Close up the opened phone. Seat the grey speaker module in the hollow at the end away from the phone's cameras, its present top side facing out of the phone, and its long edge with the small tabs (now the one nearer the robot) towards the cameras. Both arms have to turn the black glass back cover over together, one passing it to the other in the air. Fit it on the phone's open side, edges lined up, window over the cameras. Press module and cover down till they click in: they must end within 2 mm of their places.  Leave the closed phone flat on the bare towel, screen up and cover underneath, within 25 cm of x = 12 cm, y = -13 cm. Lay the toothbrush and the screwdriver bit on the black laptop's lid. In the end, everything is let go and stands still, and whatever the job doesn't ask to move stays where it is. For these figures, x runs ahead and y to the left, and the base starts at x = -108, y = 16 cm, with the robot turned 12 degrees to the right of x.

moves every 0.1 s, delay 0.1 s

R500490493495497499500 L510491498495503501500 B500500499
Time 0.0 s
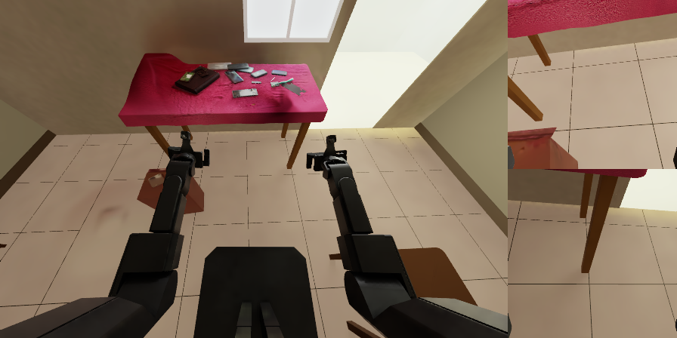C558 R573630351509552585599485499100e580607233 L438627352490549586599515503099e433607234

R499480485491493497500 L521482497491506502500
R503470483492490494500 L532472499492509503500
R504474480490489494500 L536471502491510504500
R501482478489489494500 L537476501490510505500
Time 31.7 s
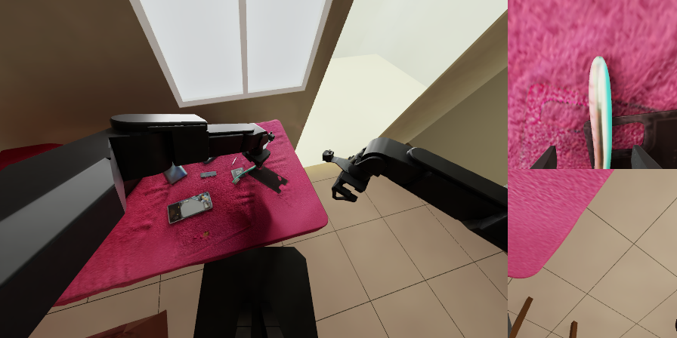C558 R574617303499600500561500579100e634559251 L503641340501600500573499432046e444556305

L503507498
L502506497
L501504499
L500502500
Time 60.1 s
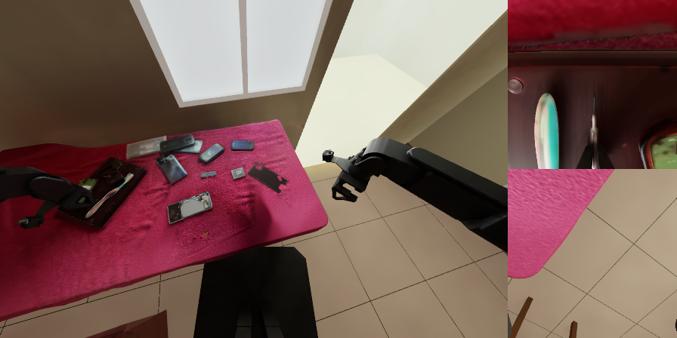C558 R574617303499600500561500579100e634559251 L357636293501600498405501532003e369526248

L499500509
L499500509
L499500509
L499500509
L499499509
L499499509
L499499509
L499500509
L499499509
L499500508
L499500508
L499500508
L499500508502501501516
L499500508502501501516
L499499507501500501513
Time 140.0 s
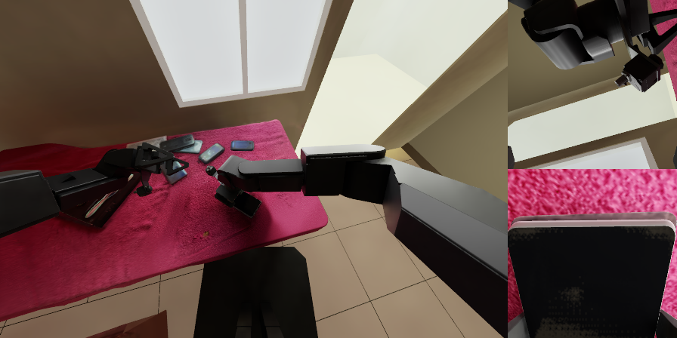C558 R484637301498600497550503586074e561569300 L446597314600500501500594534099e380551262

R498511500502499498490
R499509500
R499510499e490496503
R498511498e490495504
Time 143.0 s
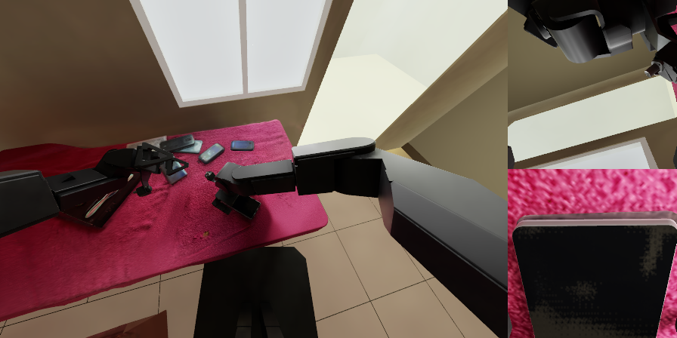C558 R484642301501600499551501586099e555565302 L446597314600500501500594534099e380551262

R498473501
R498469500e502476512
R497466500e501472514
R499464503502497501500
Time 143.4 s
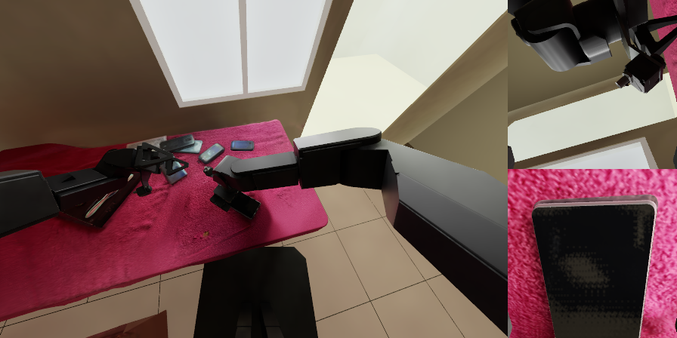C558 R483631302500600499552501585099e556560305 L446597314600500501500594534099e380551262

R499468496
R498481495
R498490499e501490504
R499495499e500493503
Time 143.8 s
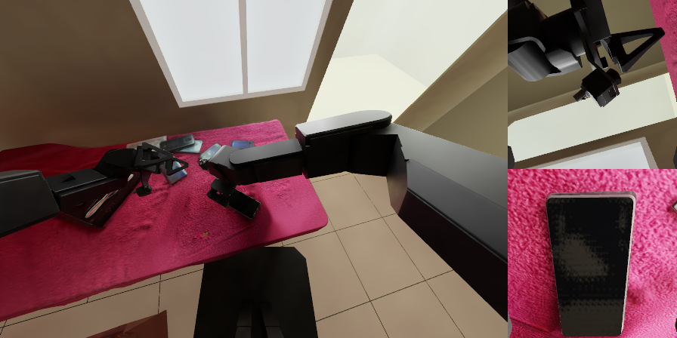C558 R483624301500600498551502586099e556553307 L446597314600500501500594534099e380551262

R500495501
R500498497
R500498497
R500499498
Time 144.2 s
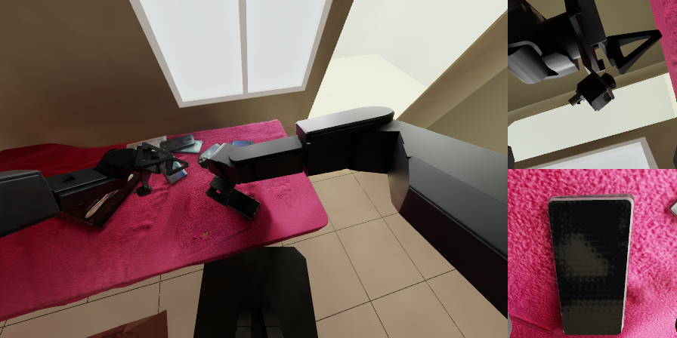C558 R483623301500600499550501586099e556552308 L446597314600500501500594534099e380551262

hold
hold
hold
hold
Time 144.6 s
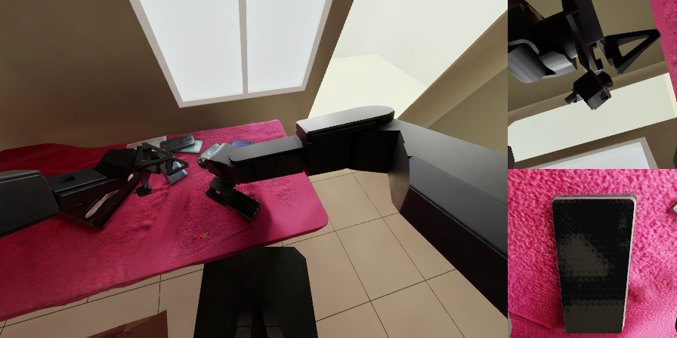C558 R483623301500600499550501587099e556552308 L446597314600500501500594534099e380551262

hold
hold
hold
hold
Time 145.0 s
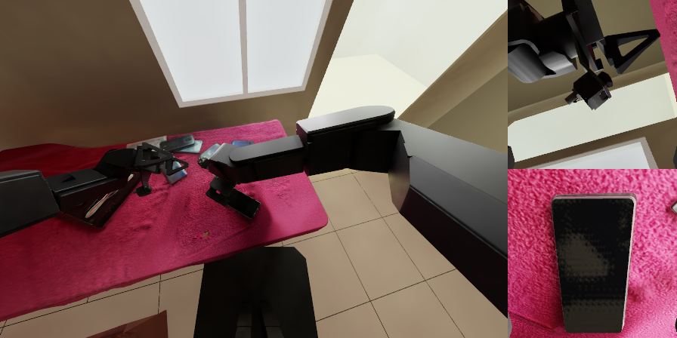C558 R483623301500600499550501587099e556552308 L446597314600500501500594534099e380551262

hold
hold
hold
hold
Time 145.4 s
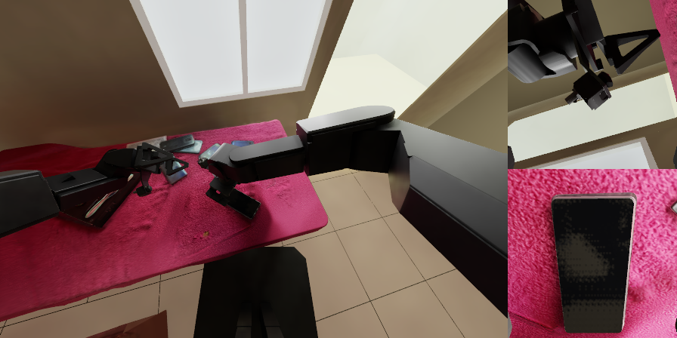C558 R483623301500600499550501587099e556552308 L446597314600500501500594534099e380551262

hold
hold
hold
hold
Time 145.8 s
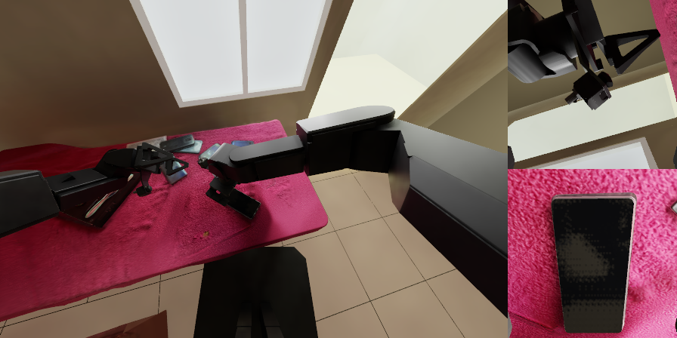C558 R483623301500600499550501587099e556552308 L446597314600500501500594534099e380551262

done
